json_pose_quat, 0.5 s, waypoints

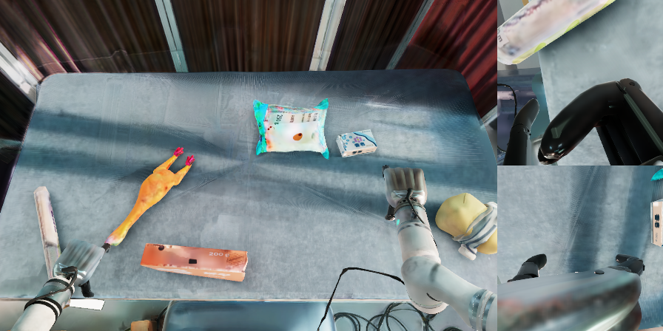R 481 -365 117, 8 -1 -100, 99 -13 8, 98, tips -1 72 137, -7 157 143, -16 79 91, -33 80 77, -49 79 65. L 344 365 23, -12 2 -99, 99 -10 -12, 98, tips -9 70 143, -4 155 150, 11 78 90, 26 80 78, 42 87 67. Camera 188 -36 863, 47 1 -88, -3 -100 -3
{"right": {"position": [0.481, -0.365, 0.117], "rotation": [0.031, 0.752, 0.658, 0.024], "gripper": 0.098, "thumb": [-0.001, 0.072, 0.137], "index": [-0.007, 0.157, 0.143], "middle": [-0.016, 0.079, 0.091], "ring": [-0.033, 0.080, 0.077], "little": [-0.049, 0.079, 0.065]}, "left": {"position": [0.344, 0.365, 0.023], "rotation": [0.047, -0.740, -0.670, 0.039], "gripper": 0.098, "thumb": [-0.009, 0.070, 0.143], "index": [-0.004, 0.155, 0.150], "middle": [0.011, 0.078, 0.090], "ring": [0.026, 0.080, 0.078], "little": [0.042, 0.087, 0.067]}}

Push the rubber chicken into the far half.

{"right": {"position": [0.481, -0.364, 0.117], "rotation": [0.030, 0.752, 0.658, 0.024], "gripper": 0.104, "thumb": [-0.001, 0.073, 0.137], "index": [-0.007, 0.156, 0.143]}, "left": {"position": [0.407, 0.319, 0.020], "rotation": [0.044, -0.740, -0.670, 0.038], "gripper": 0.104, "index": [-0.003, 0.154, 0.150]}}
